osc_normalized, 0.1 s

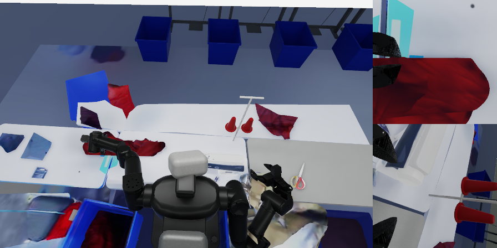R 270 -451 236, 76 28 -58, 37 -93 3, 92. L 417 648 57, -1 22 -97, 100 -2 -1, 11. Camera -192 -12 1464, 53 2 -85, 3 -100 0

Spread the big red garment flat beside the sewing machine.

[0.000, 0.000, 0.000, 0.000, 0.000, 0.000, -1.00, -0.001, -0.002, -0.002, -0.001, 0.002, 0.013, 1.00]
